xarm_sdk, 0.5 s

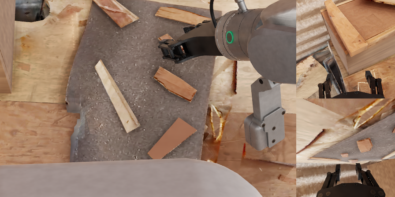R 553 -66 37, 52 42 -74, -56 82 7, 33. L 470 433 185, 75 -32 -58, -38 -92 1, 72. Camera -11 -6 842, 51 -2 -86, -3 -100 0
right.set_servo_cartesian([553.2, -66.3, 37.2, 174.8, 41.8, -149.2])
right.set_gripper_position(390)
left.set_servo_cartesian([469.9, 433.2, 184.8, 178.7, -54.4, -21.2])
left.set_gripper_position(850)

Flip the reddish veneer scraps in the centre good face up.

right.set_servo_cartesian([530.3, -65.5, 49.6, 172.7, 33.8, -141.3])
right.set_gripper_position(508)
